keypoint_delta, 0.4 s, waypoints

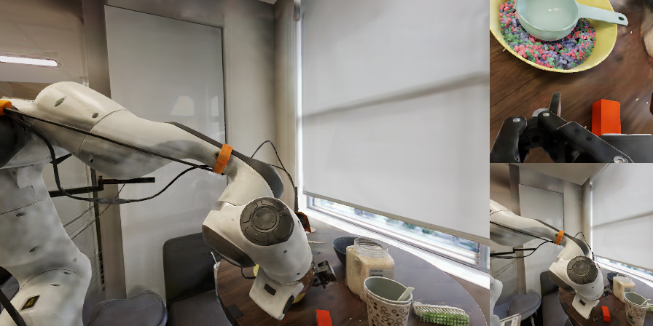R 132 340 502, 31 71 63, 94 -32 -11, 89. Camera 434, 0 7 100, 100 3 0

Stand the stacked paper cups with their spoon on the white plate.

R568531394548420568525466491
